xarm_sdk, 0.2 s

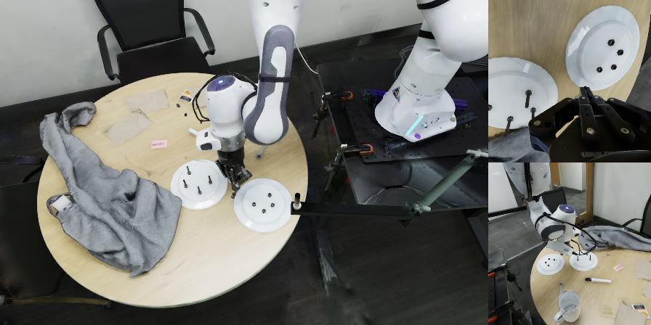R 499 80 78, -3 30 -95, -61 75 26, 5. Camera 546 524 925, -9 -53 -85, -99 16 0
arm.set_servo_cartesian([499.1, 80.5, 78.2, 164.8, 9.1, -143.1])
arm.set_gripper_position(49)

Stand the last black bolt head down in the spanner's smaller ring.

arm.set_servo_cartesian([479.0, 50.1, 80.9, 164.0, -6.1, -146.9])
arm.set_gripper_position(0)
